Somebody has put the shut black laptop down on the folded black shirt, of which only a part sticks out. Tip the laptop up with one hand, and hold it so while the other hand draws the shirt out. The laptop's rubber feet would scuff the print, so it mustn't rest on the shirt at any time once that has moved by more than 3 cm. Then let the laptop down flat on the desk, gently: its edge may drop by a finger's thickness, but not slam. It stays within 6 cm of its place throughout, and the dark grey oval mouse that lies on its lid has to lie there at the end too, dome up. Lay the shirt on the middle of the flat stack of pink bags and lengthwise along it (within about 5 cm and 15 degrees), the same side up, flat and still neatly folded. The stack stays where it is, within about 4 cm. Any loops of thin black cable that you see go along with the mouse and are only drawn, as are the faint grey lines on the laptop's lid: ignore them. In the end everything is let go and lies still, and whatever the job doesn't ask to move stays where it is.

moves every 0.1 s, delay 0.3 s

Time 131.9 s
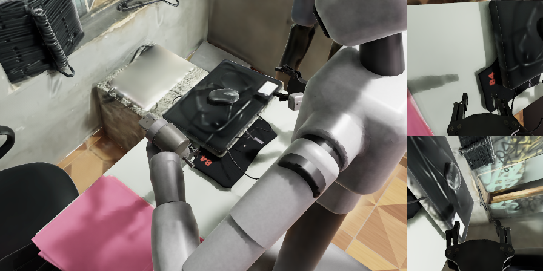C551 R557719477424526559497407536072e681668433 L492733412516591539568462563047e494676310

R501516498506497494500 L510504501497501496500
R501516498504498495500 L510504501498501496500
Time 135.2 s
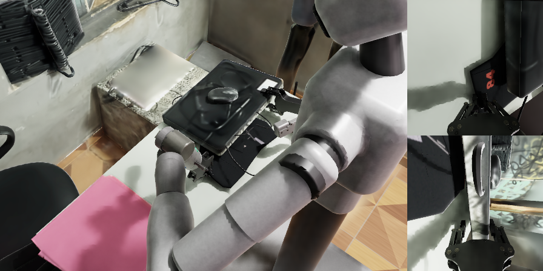C551 R550738482424528559478404517048e671682438 L504748415529590532561456566010e489676316

R498489503503500503483 L499495501
R498491503503501503490 L499497501
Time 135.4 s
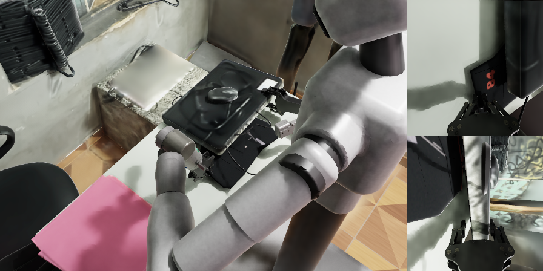C551 R550737482423526559480403516047e671681438 L504747414530590532561457566010e489676316

R498491503502501502490 L499498501
R498491503
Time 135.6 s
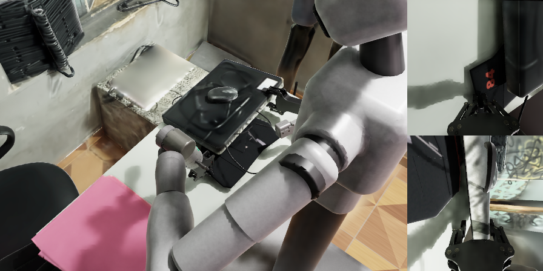C551 R550737481423525559481403516046e671681438 L505746415530590532561457566010e489675316

R498491503
R498493503
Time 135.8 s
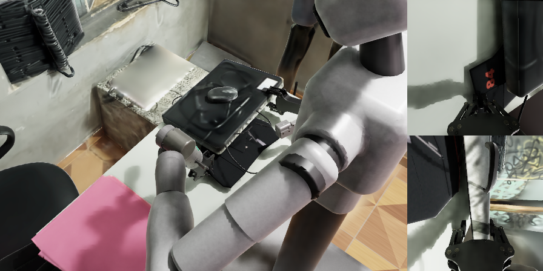C551 R550737481423524559481403515046e671681437 L505746415530590532561457566010e489675316

R498494503
R499495502
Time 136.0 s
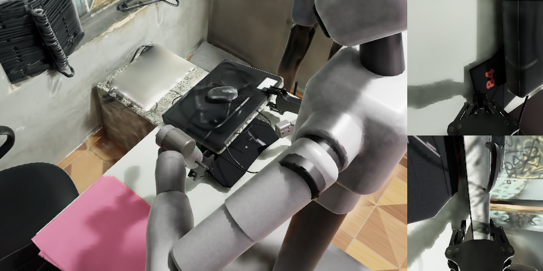C551 R550736481423524559481403515046e671681437 L504746415529590532561457566009e489675316

R499496502
R499498501
